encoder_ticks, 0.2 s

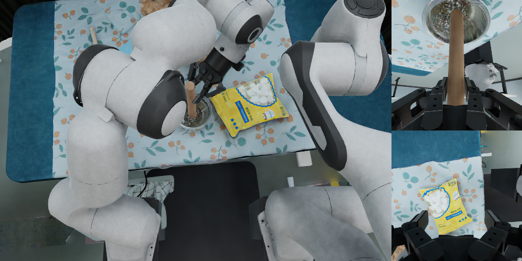R joints 0 -42 -1 -153 1 113 45, 332 -249 313, 2 2 -100, -100 2 -2, 85. L joints -21 28 -17 -104 14 75 -42, 356 45 180, -56 59 -58, -73 -69 0, 26. Camera -49 29 1126, 30 1 -96, -1 -100 -1
2047,1575,2042,305,2056,3330,2564,85,1811,2362,1854,869,2204,2903,1575,26

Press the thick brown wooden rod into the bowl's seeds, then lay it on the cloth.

2047,1575,2042,305,2056,3330,2564,85,1809,2372,1856,869,2206,2914,1572,0
